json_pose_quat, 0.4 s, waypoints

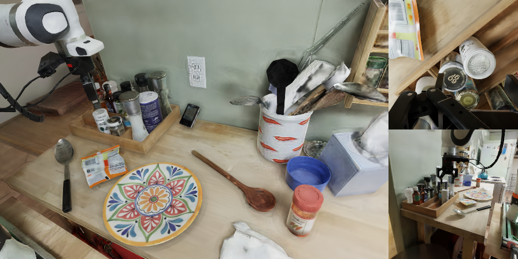R 454 117 165, 3 -1 -100, 59 81 1, 77. Camera 38 -537 517, 68 44 -59, 49 -87 -9
{"arm": {"position": [0.454, 0.117, 0.165], "rotation": [0.015, 0.310, 0.951, 0.001], "gripper": 0.077}}

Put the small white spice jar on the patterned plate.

{"arm": {"position": [0.458, 0.130, 0.097], "rotation": [-0.001, 0.310, 0.951, -0.004], "gripper": 0.078}}
